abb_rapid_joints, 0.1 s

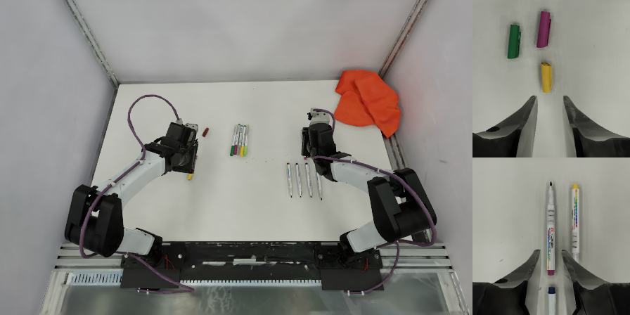R joints 18 86 39 12 15 10, 380 -218 73, 83 0 -56, 1 -100 0, 22. L joints -20 80 50 -31 -6 -9, 289 209 75, 48 -9 -87, -18 -98 0, 22. Camera -165 10 949, 49 3 -87, 1 -100 -3
T_ROB_R: MoveAbsJ [18.0,86.4,38.8,12.0,15.4,10.3], vmax, fine, tool0;
T_ROB_R: g_MoveTo 21.5;
T_ROB_L: MoveAbsJ [-20.2,80.3,49.8,-30.8,-5.6,-8.7], vmax, fine, tool0;
T_ROB_L: g_MoveTo 22.2;

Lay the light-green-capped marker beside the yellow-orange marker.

T_ROB_R: MoveAbsJ [19.7,88.8,41.7,10.2,16.7,11.7], vmax, fine, tool0;
T_ROB_R: g_MoveTo 21.8;
T_ROB_L: MoveAbsJ [-21.8,80.0,49.2,-29.3,-5.7,-10.1], vmax, fine, tool0;
T_ROB_L: g_MoveTo 33.6;
